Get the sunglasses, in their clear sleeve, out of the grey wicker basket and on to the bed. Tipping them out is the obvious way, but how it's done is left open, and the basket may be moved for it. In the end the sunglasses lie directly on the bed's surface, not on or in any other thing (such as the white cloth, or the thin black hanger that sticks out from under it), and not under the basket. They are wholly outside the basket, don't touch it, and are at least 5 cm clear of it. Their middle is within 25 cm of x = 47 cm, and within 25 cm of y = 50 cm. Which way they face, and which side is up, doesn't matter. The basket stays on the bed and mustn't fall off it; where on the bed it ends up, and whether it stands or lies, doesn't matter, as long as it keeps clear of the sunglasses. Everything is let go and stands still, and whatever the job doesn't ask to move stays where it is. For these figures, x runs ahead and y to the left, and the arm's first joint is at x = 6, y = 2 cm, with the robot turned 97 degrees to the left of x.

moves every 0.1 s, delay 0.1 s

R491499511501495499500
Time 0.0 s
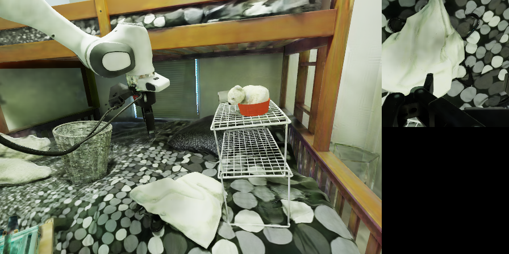C518 R458561415498597524472477593088e379455322

R482498521501490499500
R467496538503481498500
R458494551504475498500
R454492560505472497500
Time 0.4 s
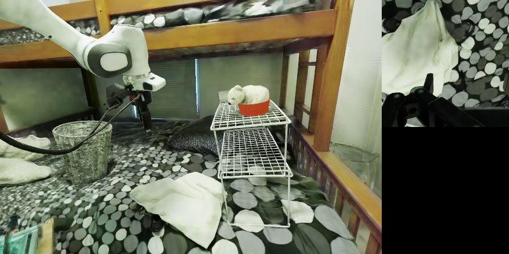C518 R450561422496597524459477588088e379455323

R453492563506471498500
R454493564506471498500
R455494565506470498500
R456495566506470498500
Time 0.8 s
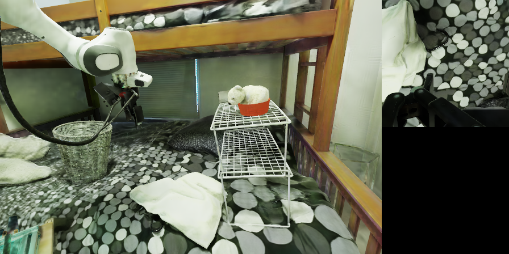C518 R436559437493596525437476574088e380455326

R455496567506470498500
R455498567505470499500
R455499567505470499500
R456501567505470498500
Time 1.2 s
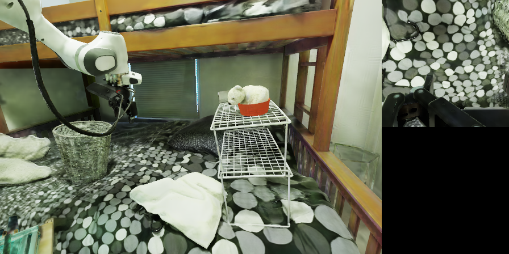C518 R421558454488596526418475551088e384456333

R456502567505470498500
R457505567505469497500
R457507567505469497500
R461509562504472497500
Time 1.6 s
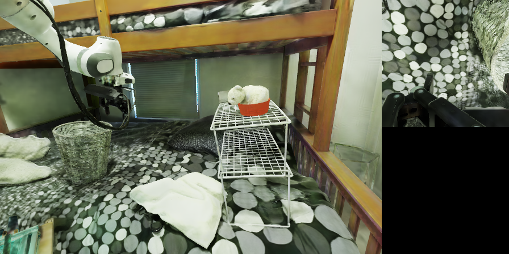C518 R405559471482595526406476523088e389460344

R466510557503474498500
R474509546503479498500
R481508537502483499500
R489504526501488499500
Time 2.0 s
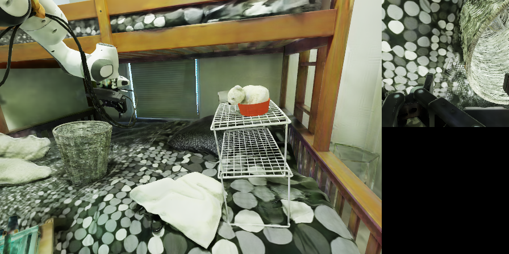C518 R394562485478594525403477500088e393465355

R494501519500491499500
R498498512500494499500
R499497508500495499500
R500497505500496499500
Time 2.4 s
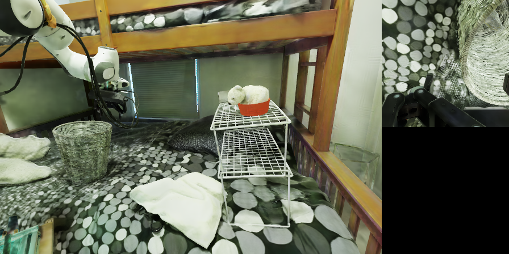C518 R392564490477594525403478493088e395468360

R500497504499497499500
R500497503499497499500
R500497504499497499500
R500497504
